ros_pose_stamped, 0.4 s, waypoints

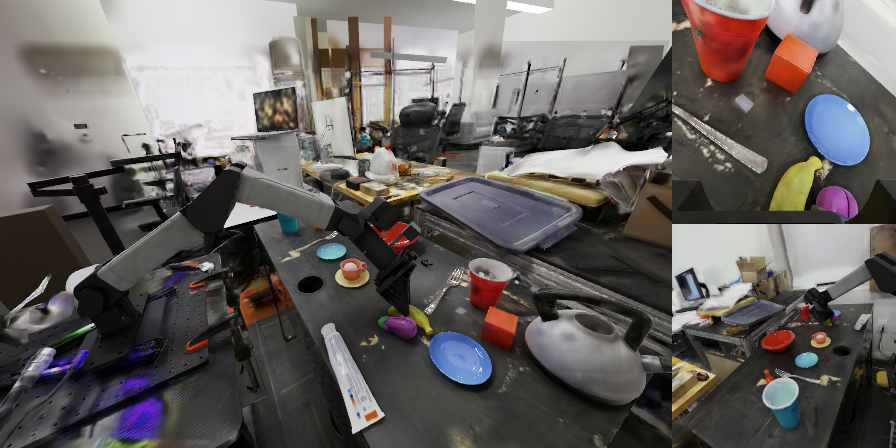R 551 -258 24, 33 -71 -62, -69 -63 35, 45. Camera 267 -546 419, 39 82 -42, 88 -47 -9
pose: {position: {x: 0.5511, y: -0.2585, z: 0.0240}, orientation: {x: 0.850, y: -0.296, z: 0.302, w: 0.313}}
gripper: {position: 0.0449}

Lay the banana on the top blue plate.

pose: {position: {x: 0.5546, y: -0.2595, z: 0.0285}, orientation: {x: 0.847, y: -0.298, z: 0.309, w: 0.313}}
